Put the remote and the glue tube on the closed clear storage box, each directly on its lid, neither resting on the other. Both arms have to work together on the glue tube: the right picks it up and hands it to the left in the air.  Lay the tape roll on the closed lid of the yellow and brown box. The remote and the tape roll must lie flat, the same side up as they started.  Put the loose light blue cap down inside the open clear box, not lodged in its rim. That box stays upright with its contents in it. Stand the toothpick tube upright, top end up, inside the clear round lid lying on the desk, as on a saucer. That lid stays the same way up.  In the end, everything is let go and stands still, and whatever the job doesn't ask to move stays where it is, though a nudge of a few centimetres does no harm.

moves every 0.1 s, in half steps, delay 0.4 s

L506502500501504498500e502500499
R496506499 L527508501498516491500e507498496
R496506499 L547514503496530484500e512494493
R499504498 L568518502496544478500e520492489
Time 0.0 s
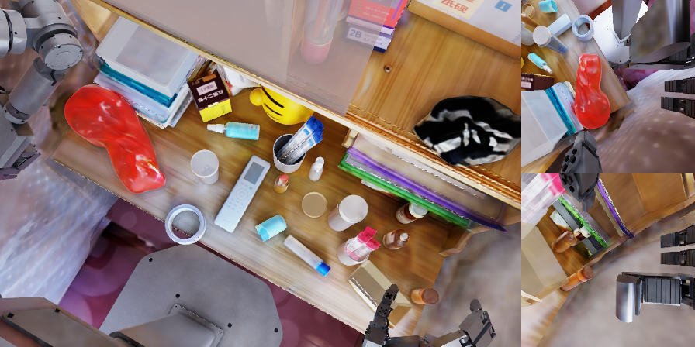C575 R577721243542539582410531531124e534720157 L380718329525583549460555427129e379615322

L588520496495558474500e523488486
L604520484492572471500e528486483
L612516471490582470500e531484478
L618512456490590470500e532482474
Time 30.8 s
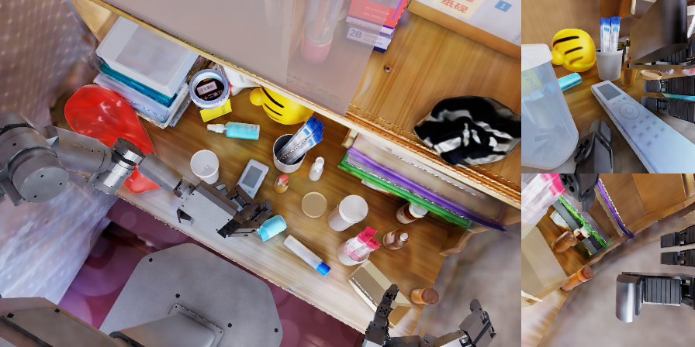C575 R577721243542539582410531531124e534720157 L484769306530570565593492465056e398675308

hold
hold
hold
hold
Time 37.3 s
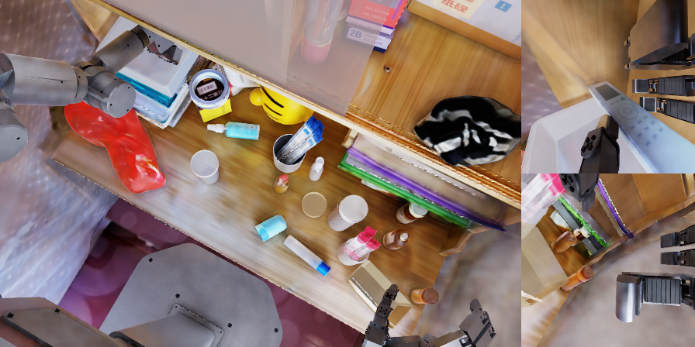C575 R577721243542539582410531531124e534720157 L437725402437568537541489591041e400634314

L499504502
L499504502
L500506500
L500504500
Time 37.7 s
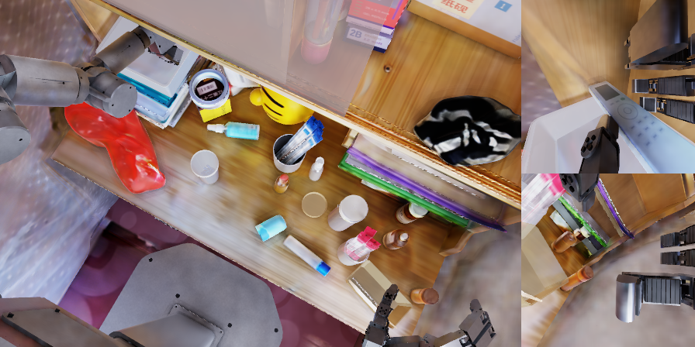C575 R577721243542539582410531531124e534720157 L437727402436568536540489591041e401635314

hold
hold
hold
hold
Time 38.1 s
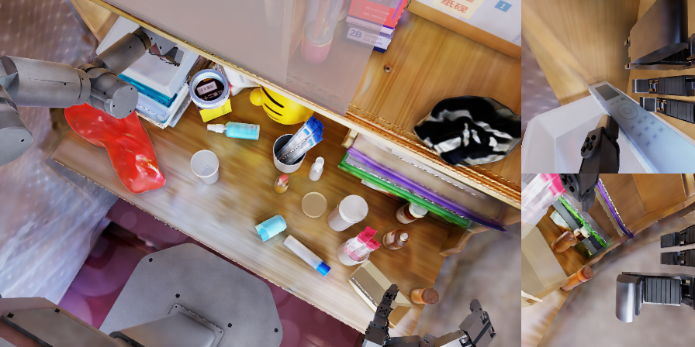C575 R577721243542539582410531531124e534720157 L437727402436568536540489591041e401636314

hold
L500502500499500502536
L500502500499500502536
L502500501498500499511
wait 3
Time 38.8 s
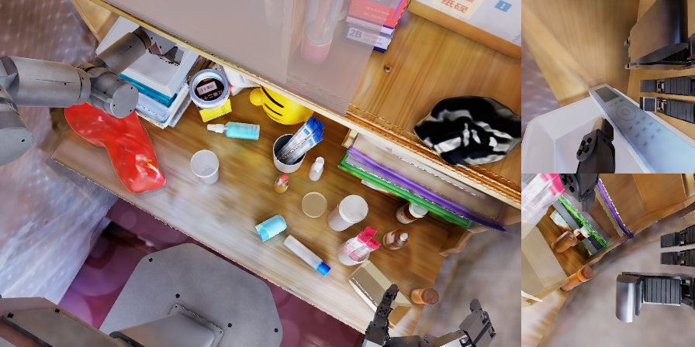C575 R577721243542539582410531531124e534720157 L437727402436568537540489591063e401636314

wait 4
L502494499504502501500e503498497
L508478494511510505500e506490493
L521456485520524512500e507478490
L537440471527536516500e511468484
L553430451531544515500e512462480
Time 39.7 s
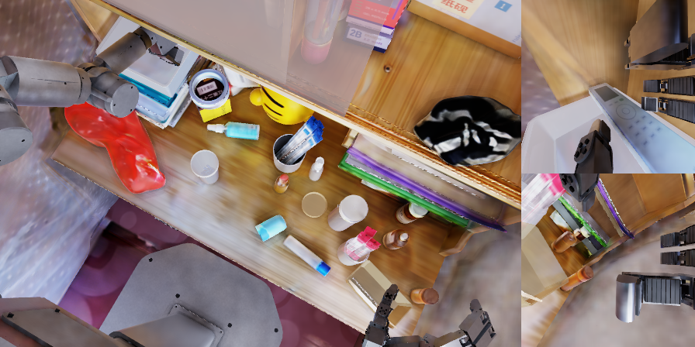C575 R577721243542539582410531531124e534720157 L437727402436568536540489591069e401636314

L564428429532552513500e513458477
L569432403528558512500e514456473
L565442381523560508500e513456470
L554452368513560506500e510460472
